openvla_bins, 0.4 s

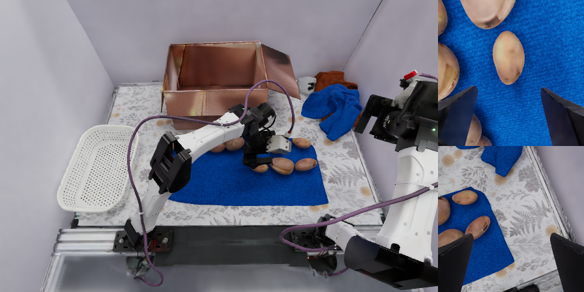R 445 -46 650, 30 -25 92, 92 32 -21, 84. L 138 44 855, 46 55 70, -22 83 -51, 72. Camera 852, -2 -51 -86

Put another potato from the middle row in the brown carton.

128 128 128 128 128 128 232 135 146 154 128 128 128 201
